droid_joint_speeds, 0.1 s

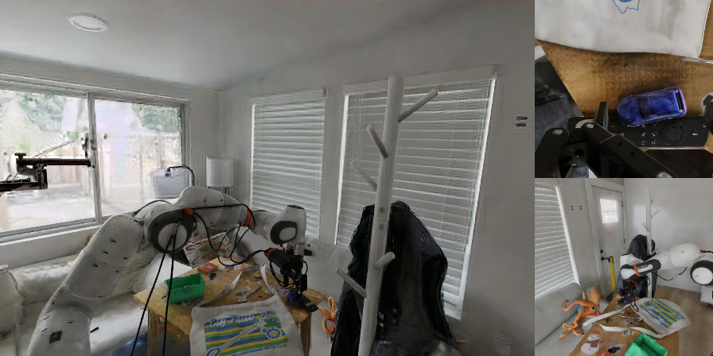R joints -13 31 2 -83 -2 114 6, 692 -140 43, -2 0 -100, 29 96 0, 88. Camera -71 -740 629, 70 70 -14, 71 -71 4

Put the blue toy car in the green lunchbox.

[-0.01, 0.00, 0.01, -0.09, 0.01, 0.12, -0.05, 0.00]
